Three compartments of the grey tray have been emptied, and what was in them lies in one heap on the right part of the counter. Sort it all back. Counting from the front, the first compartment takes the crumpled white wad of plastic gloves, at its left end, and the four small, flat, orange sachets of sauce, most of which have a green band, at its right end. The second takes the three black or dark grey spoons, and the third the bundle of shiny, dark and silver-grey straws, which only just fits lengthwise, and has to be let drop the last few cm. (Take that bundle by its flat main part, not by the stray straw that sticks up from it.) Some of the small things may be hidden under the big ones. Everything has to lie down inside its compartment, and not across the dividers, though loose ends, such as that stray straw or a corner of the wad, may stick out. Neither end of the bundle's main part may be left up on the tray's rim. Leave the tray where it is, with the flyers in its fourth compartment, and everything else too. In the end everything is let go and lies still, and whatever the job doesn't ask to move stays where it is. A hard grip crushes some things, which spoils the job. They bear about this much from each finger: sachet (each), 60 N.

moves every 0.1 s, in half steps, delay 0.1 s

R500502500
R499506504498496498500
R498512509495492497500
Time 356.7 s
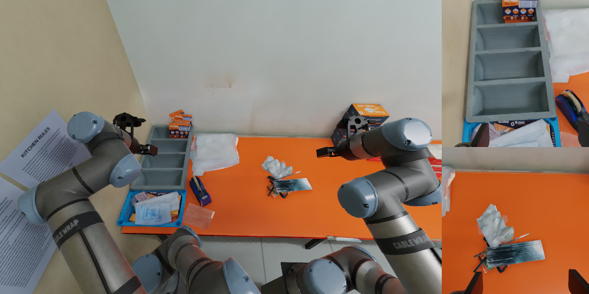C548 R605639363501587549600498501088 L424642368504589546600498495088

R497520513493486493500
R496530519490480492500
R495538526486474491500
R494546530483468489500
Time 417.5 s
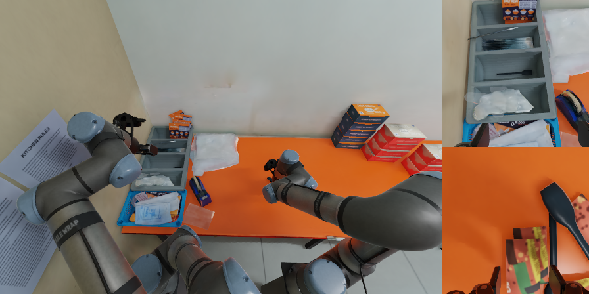C548 R576738377499600500588500547054 L424642368504589546600498495088

R500512498
R500508498
R500506498500500500460
R500504498500500500460
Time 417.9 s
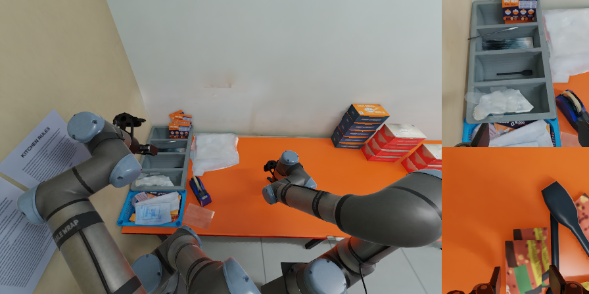C548 R576739377499600500588500547054 L424642368504589546600498495088

R498504498500500500460
hold
R498502498498500500460
R498500500498500500465
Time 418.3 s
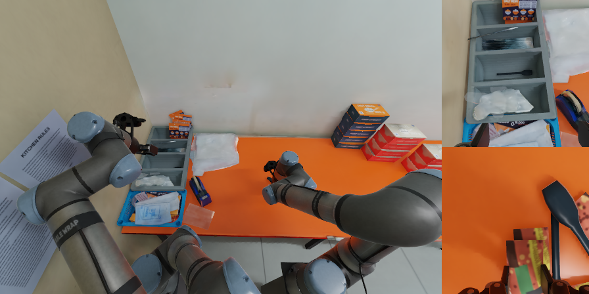C548 R576740376499600500588500547035 L424642368504589546600498495088

R500500500500500500465
R500498500500500500465
hold
hold
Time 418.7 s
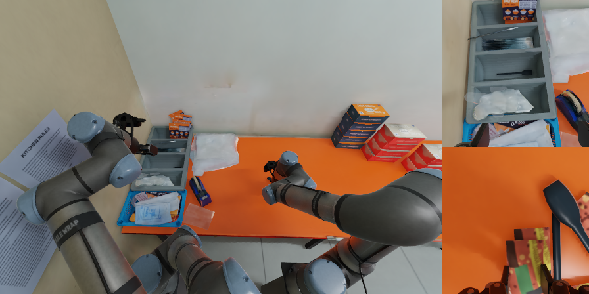C548 R576739376499600500588500547035 L424642368504589546600498495088

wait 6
R500488500
R500478500
R500466500
R498458500
R498454500
R500452500
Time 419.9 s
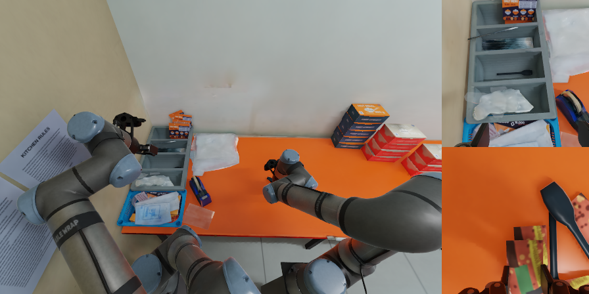C548 R576735376500600500588500547035 L424642368504589546600498495088

R500462500
R500474500
R500486500
R500492500
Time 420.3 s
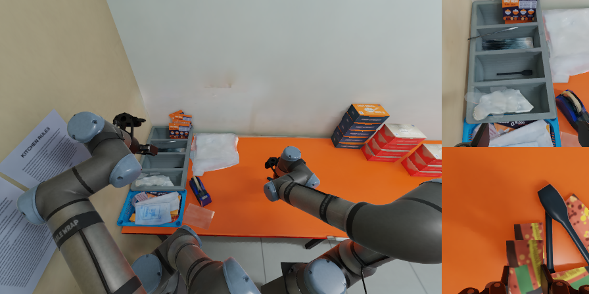C548 R576731376500600500588500547035 L424642368504589546600498495088

hold
hold
hold
hold
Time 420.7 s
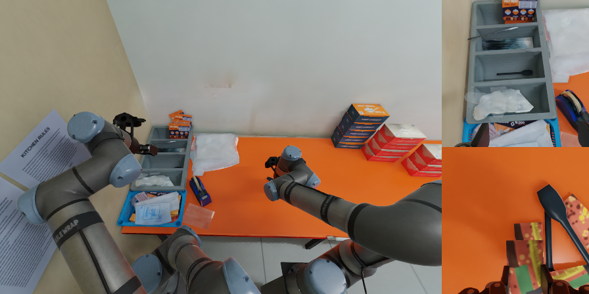C548 R576731376500600500588500547035 L424642368504589546600498495088

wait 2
R489500508
R459492529500504502490
R412480559500508502490
R353468589501514504490
R289456614501518506490
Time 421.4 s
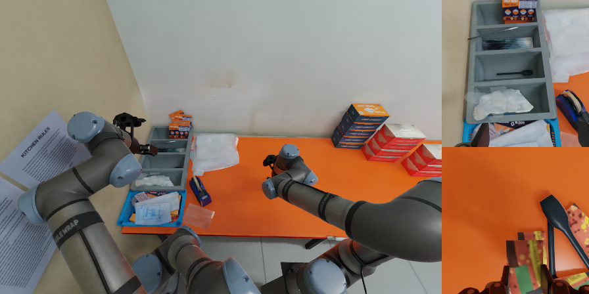C548 R569729381499600500589501545035 L424642368504589546600498495088

R317462594501516506490
R269458600500520508490
R222454597500522508490
R268464574499518506490
